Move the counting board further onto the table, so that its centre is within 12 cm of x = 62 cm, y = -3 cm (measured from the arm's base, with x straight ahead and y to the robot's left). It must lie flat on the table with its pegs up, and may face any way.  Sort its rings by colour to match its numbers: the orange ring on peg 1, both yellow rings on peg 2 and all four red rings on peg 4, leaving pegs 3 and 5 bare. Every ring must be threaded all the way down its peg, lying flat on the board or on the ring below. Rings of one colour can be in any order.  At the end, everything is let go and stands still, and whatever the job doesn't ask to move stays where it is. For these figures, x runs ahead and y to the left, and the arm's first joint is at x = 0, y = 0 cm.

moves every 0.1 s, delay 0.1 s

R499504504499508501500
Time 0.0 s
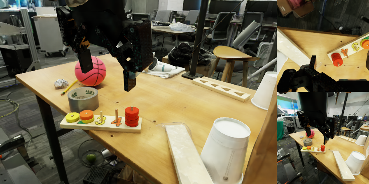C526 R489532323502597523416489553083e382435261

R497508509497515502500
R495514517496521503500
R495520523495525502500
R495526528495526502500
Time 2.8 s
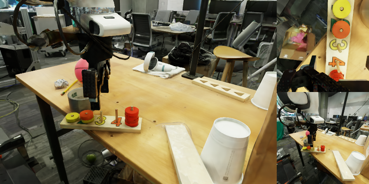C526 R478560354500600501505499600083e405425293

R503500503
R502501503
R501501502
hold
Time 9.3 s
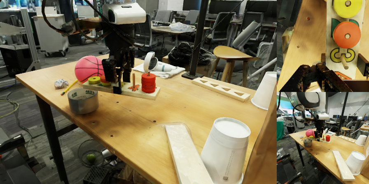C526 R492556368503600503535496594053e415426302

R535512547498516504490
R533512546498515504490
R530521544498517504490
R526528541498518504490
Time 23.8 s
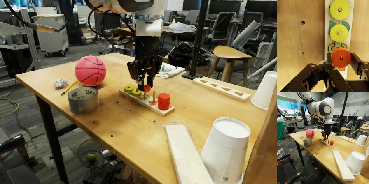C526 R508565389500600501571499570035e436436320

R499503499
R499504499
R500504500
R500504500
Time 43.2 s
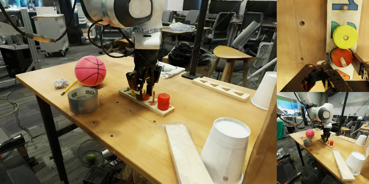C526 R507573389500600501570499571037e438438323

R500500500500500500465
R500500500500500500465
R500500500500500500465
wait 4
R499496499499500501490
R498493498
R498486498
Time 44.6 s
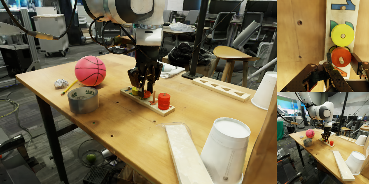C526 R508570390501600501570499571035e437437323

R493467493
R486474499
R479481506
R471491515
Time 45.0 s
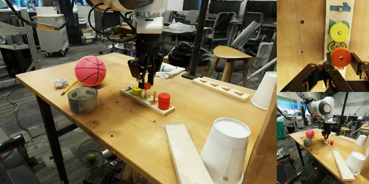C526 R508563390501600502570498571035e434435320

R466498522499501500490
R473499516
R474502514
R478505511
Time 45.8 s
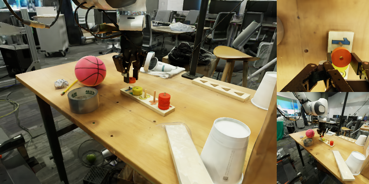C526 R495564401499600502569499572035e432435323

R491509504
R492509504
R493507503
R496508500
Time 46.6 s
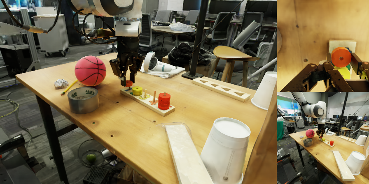C526 R492568404499600502570499572035e433437325

R500503496
R500501496
R500500496
R500500496
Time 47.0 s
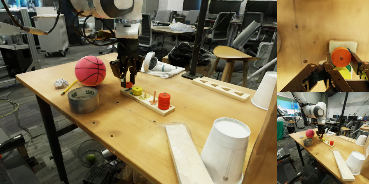C526 R492569404499600502570499572035e433437326

R500500496
R500500496
R499499497
R499498498
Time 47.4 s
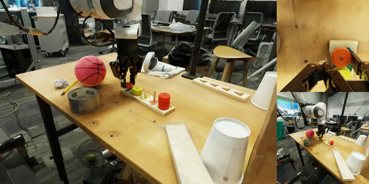C526 R492570403500600501571499571035e433437326

R499498498
R500497498
R500497498
R500497499
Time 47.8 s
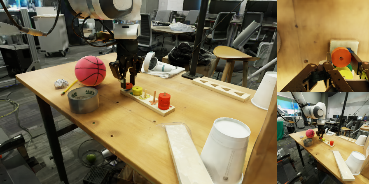C526 R492570403501600501571499571035e433437326

R499498499
hold
hold
hold
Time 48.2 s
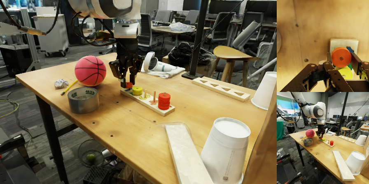C526 R492569403501600501571499571035e432437326

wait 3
R502501502
R504502504
R505503506
R507505508
R507505508
R507505508
R507505507
R507505507
R506505506
R504505504
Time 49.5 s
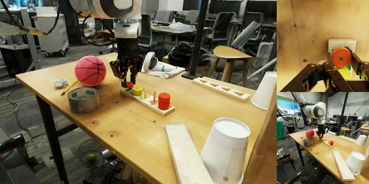C526 R493569404501600501571498571035e433437326

R502503502
hold
hold
R499497498
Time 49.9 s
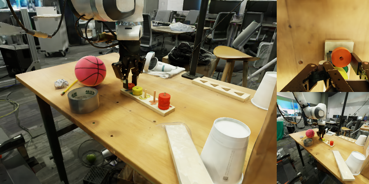C526 R494571405501600501571499571035e434439328

R499498498
R499498498
R499498498
R498498498
R498498498
R498498498
R498499498
R499500498
R499501499
R499502499
R499503499
R499504499
R499505499
R499507499
R499508499
R499510499
R499509499
R500509500
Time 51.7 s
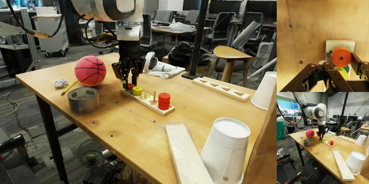C526 R494571405501600500570499571035e434439328

R500508500
R500508500
R500507501
R500507501
R500507501
R501505501
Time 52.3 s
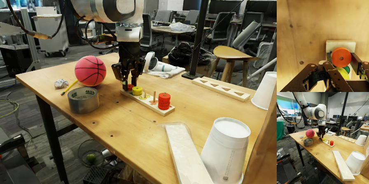C526 R494572404500600500570500571035e434439328

R501503502
R501501502
hold
hold
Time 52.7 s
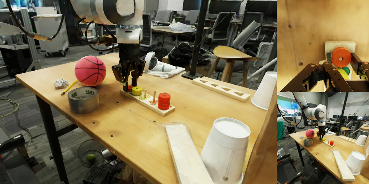C526 R494573405501600500571499571035e435439329

hold
hold
R500500500500500500514
R500500500500500501513
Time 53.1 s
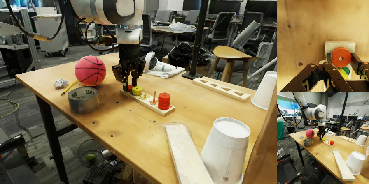C526 R494573405501600501570499571035e435439329

R500500500500500501513
R500500500500500501507
hold
R500498501
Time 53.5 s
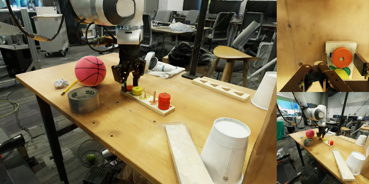C526 R494574404501600500570499571048e435440329

R500498502
R500498501
R500498501
R501498501
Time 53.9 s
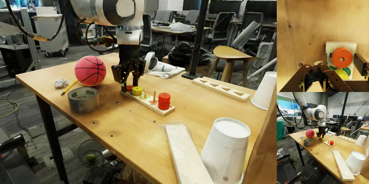C526 R494574404500600501570499571048e435440329

R501498501
R500489498499500500522
R500480495498500501522
R509477483498501501519
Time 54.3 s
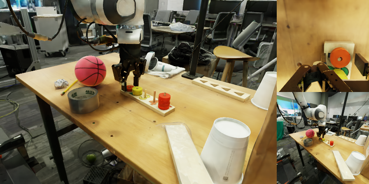C526 R495573405500600501570499571055e435439329

R518475472498501501510
R520478469
R523485464
R523491462
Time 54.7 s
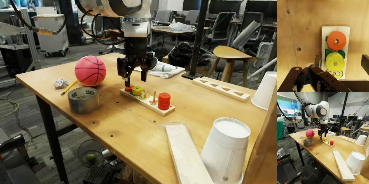C526 R501567400501600501571499570070e435438326

R520495462
R521497460
R521497460
R519496462
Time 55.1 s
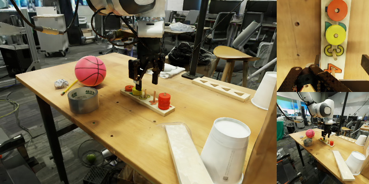C526 R510567390501600500571499570070e436437323

R516497465499501501492
R512497471499501501492
R508497476499500501494
R505498480
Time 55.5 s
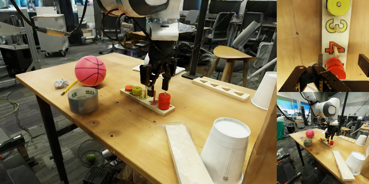C526 R518567381501600500572499570062e438437321

R503498483
R501498486
R500500488
R500501490500501501500
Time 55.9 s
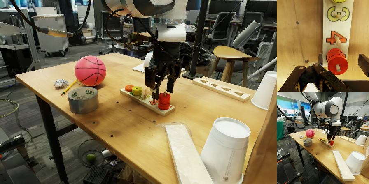C526 R521567378501600500571499570062e439437320

R501503490
R502504490
R501504492
R499504494
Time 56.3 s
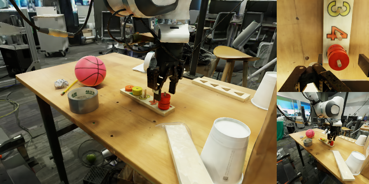C526 R522567376501600500572499569062e439437319

R497504496
R497504497
R497504497
R497504497
R497503497
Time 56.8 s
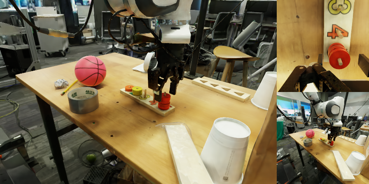C526 R522567375500600500572500569062e440437319

R498502498
hold
hold
hold
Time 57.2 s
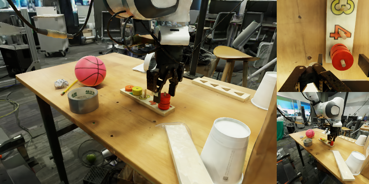C526 R522568375500600500572500569062e440437319

hold
R501499500501500499460
R501499500501500499460
R500499500501500499460
R499499500500500500460
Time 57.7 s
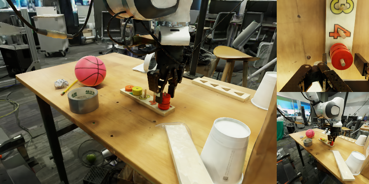C526 R522568375500600500572500569044e440437319

R499499500500500500461
R499499500500500500465
R499499500500500500465
R499499500500500500465
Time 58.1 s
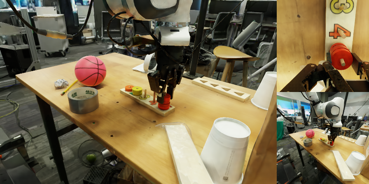C526 R522568374500600500572499569036e440437319

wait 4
R497495499
R496491499499500501490
R496484499
R496479499
R496475498
R496473498
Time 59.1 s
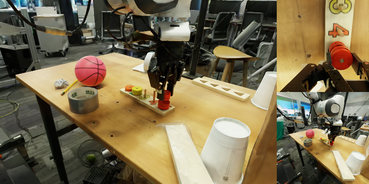C526 R522565375501600501572499569036e438436318

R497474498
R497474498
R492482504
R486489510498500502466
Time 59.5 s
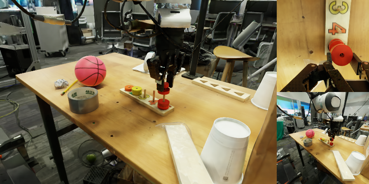C526 R521557375501600502572498569030e435434315

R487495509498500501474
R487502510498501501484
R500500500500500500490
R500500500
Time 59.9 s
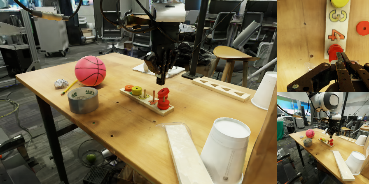C526 R518556378500600502571498571000e433433315

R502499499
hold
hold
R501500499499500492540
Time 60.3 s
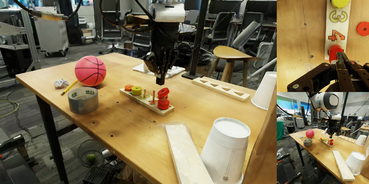C526 R518556378500600502571498571000e433433315

R501500498497501485540
R499500496495501479540
R495500496494502476540
R494499495495503475540
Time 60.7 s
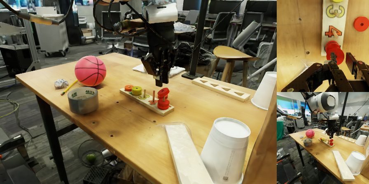C526 R519556378515599499570490571025e431432314

R494498495496503475532
R496498494496503475523
R498497494497503475515
R502501496498502482506
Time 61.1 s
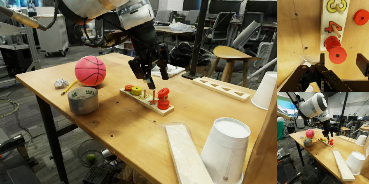C526 R518556377539592492566478572059e427430313

R506505497500502489500
R508504498501502495500
R512505499501501497500
R513507500
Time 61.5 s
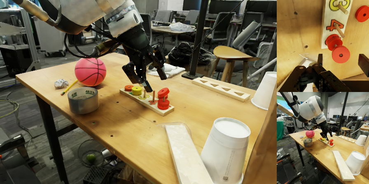C526 R517557376549587491564472571062e426430313

R513510500
R512511501
R512512501
R513512502
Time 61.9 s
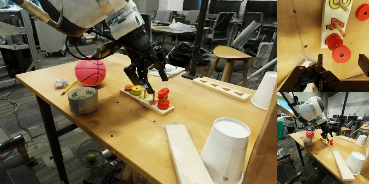C526 R518558375549587492564471571062e427430313

R513510502
R513507503
R513505503
R513503504499501497500
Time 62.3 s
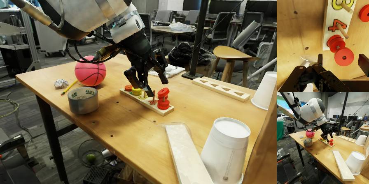C526 R518560375548587492564471571062e427431314

R513503504500501497500
R513503504500501497500
R511503503
R508503503
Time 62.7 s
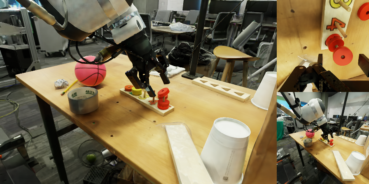C526 R519560375550586491564470571062e428431315

R504502503
R501501502
hold
R499498500
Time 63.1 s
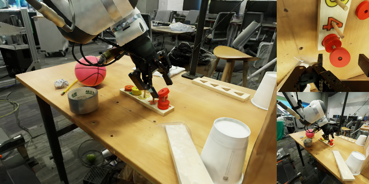C526 R521561375551586491564470571062e429432316

R499498499
R499498499
R499498499
R498499499
R498499499
R498499499
R498499499
R498499498500500500488
R498500497500500500488
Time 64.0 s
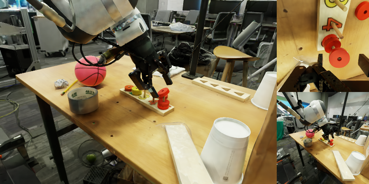C526 R521561376551586491564470571061e429432317

R498500497500500500460
R497500497500500500460
R497500497500500500460
R497500497500500500461
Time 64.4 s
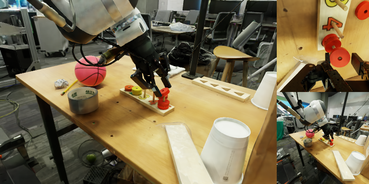C526 R521561376551586491564470571037e429432317

R497500497500500501465
R497500497500500501465
R497500497500500501465
R497500498
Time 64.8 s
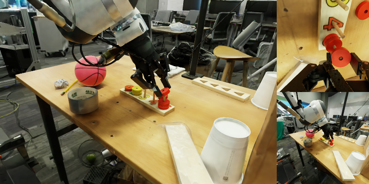C526 R521561375551586491564470571035e429432316

R498500499
hold
hold
R499497500
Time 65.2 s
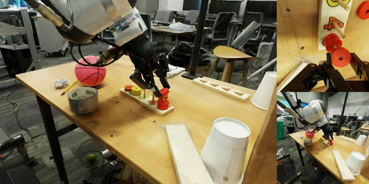C526 R520561375551586491564470571035e429432316

R498493501
R497489501
R496485501
R494485503500500507490
R492487505501500515490
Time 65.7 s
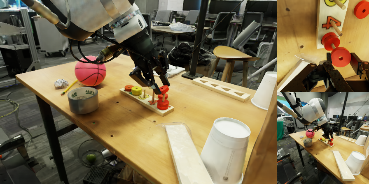C526 R520559375550586492564469570035e428431314

R491491507501500521490
R492494509502499523490
R493497511502499524490
R493501513502498524490
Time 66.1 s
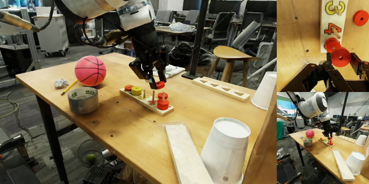C526 R517556377531595497570479568035e427430313

R493505515502498525490
R495509516501498524490
R499510515500498519490
R501513513499498512490
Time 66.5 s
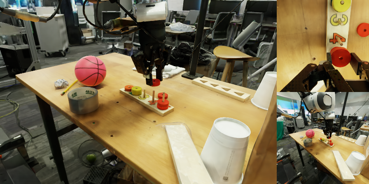C526 R514555379509600501573493568035e429431313

R501515512499498507490
R500515510498499505490
R499515509498499504490
R501514508499499503490
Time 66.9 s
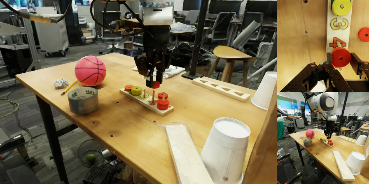C526 R514558380503600502573496569035e431433316

R501511507499499503490
R502509508
R503507508
R503506508
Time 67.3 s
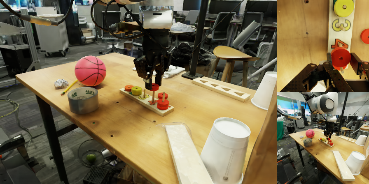C526 R513560380502600501573498569035e432433317

R503506508
R503506508
R503505507
R502504504
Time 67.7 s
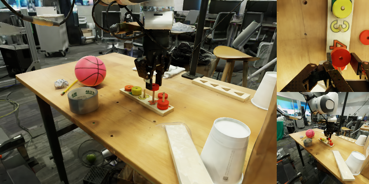C526 R514560381502600501572498569035e433434317

R500502502
hold
R499498499
R498498498
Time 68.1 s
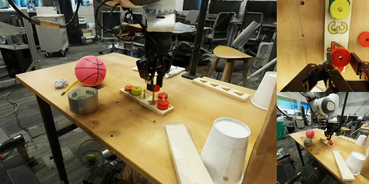C526 R514562382501600501572499569035e435435319

R498498498
R498498498
R498498498
R498498498
R498498499
R498498499
R498500499
R498503499
R498503499
R498503499
R498502499
R498502499
R499502499
hold
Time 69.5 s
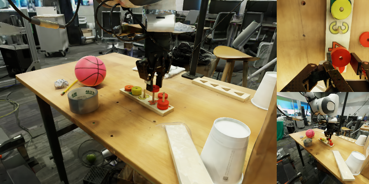C526 R514562382500600500572500569035e435435319

hold
hold
hold
hold
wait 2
